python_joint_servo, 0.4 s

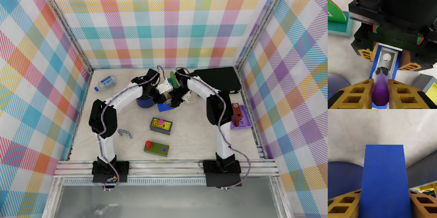R joints 25 125 103 -58 -32 108, 376 -28 96, -10 54 -84, -99 -17 0, 40. L joints -32 110 92 -44 19 28, 372 9 149, 19 -51 -84, -91 -42 5, 15. Camera -172 1 967, 50 1 -87, -1 -100 -1
right.servo_j([0.443, 2.177, 1.796, -1.019, -0.558, 1.885])
right.gripper.move(0.040)
left.servo_j([-0.564, 1.927, 1.610, -0.771, 0.331, 0.481])
left.gripper.move(0.015)

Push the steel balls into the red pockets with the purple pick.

right.gripper.move(0.000)
left.servo_j([-0.563, 1.932, 1.624, -0.784, 0.323, 0.484])
left.gripper.move(0.000)
